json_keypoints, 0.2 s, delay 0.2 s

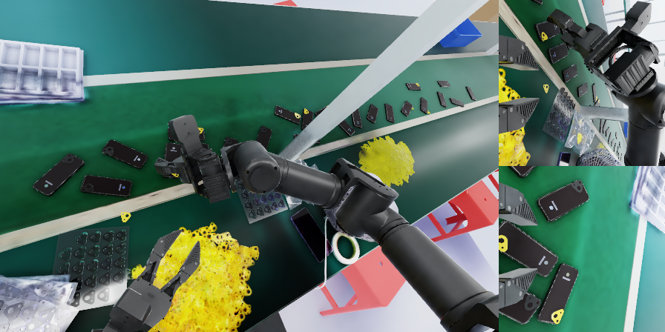R 579 29 43, 57 13 -81, 21 -98 0, 64. L 341 75 110, 56 -76 -34, -80 -60 0, 42. Camera 297 162 691, 26 -46 -85, -38 -86 34
{"right": {"points": [510.1, 13.6, 140.3, 569.9, 69.8, 43.2, 588.0, -12.6, 43.3]}, "left": {"points": [274.3, 166.0, 150.4, 316.7, 57.0, 109.5, 366.3, 93.8, 109.6]}}

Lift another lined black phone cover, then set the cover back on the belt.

{"right": {"points": [510.1, 12.5, 140.6, 570.2, 67.7, 43.1, 587.3, -15.1, 43.3]}, "left": {"points": [282.3, 163.6, 151.7, 327.5, 54.4, 114.4, 376.3, 92.1, 114.2]}}
